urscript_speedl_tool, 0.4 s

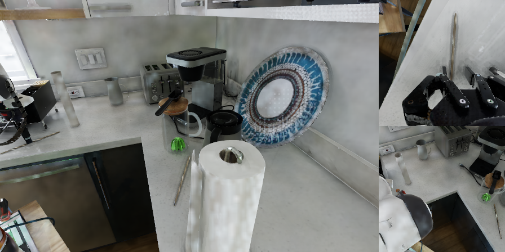R -752 492 741, 0 100 0, -73 0 68, 45. Camera 514, -1 51 86, 100 2 0

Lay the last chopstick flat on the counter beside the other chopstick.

speedl(in_tool([0.000, -0.002, 0.002, 0.00, 0.00, 0.00]), a=5)
rq_move(128)
